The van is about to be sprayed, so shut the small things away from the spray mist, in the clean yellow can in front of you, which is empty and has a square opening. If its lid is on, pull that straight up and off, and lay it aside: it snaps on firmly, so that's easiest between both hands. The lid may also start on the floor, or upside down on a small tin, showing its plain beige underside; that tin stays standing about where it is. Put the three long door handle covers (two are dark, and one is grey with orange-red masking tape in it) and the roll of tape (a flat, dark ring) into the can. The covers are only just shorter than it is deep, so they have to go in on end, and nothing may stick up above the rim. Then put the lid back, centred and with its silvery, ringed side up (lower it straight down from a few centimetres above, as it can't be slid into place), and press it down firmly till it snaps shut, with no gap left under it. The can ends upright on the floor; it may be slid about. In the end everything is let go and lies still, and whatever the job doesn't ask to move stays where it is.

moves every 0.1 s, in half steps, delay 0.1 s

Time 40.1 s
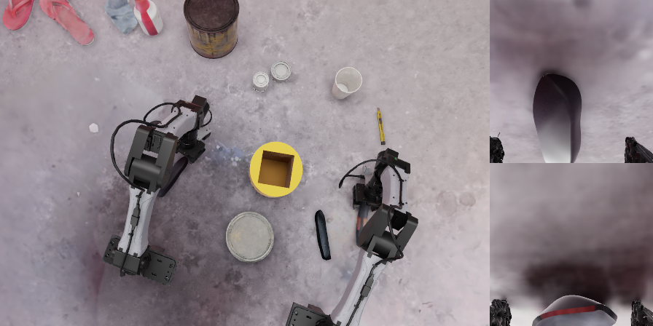C582 R598822254493588453598497480060 L444808300474590466580500440063

R501510504504504501493 L480496486494500513500
R501510504504504501493 L480496486494500513500
R501510504504504501493 L480496486494500513500
R499510504504502501493 L482496485493502511500
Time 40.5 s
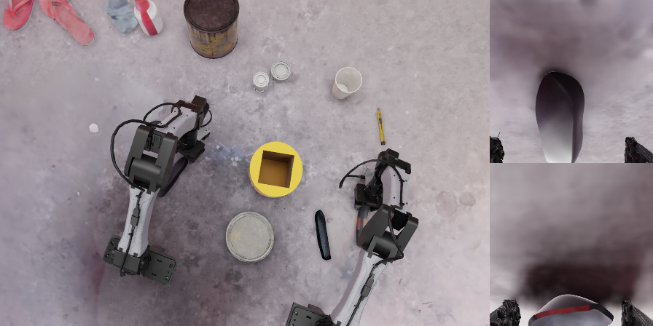C582 R598822254493588453598497480052 L443808299473590466580501441063

R499510504504502501493 L487496488494502506500
R500510506504502501493 L493496492
R500510506504502501493 L497498497
R500510506504502501493
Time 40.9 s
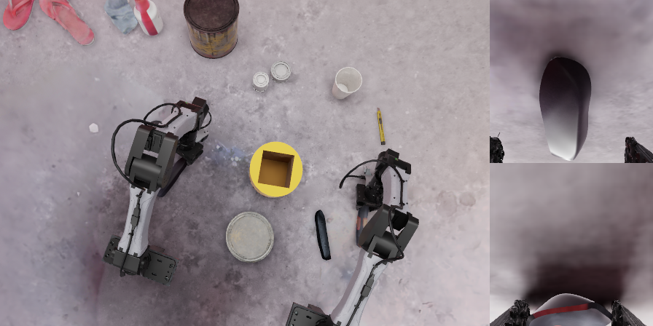C582 R598822253493588453598497480043 L441808298469588464580503440063

R500510506504502501493
R498510507504502501493
R498510507504502501493
R498510507504502501495
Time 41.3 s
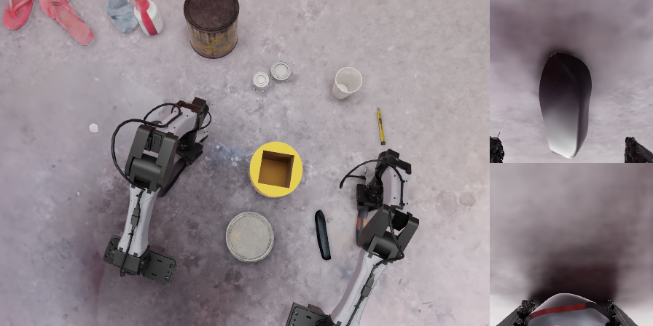C582 R598822253493588453598497479036 L441807298469588463580503440063

R498510507504502501506
R498494507
R498478507
R498444507
